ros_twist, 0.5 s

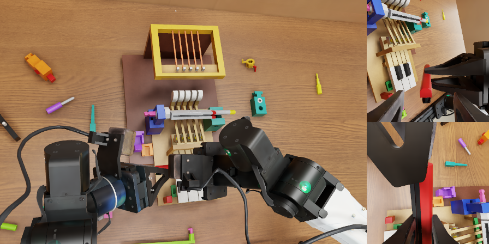R 224 62 231, 15 61 -77, 98 0 19, 17. L 215 120 266, 36 -78 -52, -22 -61 76, 49. Camera 140 206 860, 27 -23 -93, -6 -97 23

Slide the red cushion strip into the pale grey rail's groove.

right_twist: {linear: {x: 0.000, y: 0.000, z: 0.000}, angular: {x: 0.00, y: 0.00, z: 0.00}}
right_gripper: {position: 0.000}
left_twist: {linear: {x: 0.012, y: -0.026, z: -0.018}, angular: {x: 0.00, y: -0.01, z: 0.00}}
left_gripper: {position: 0.050}
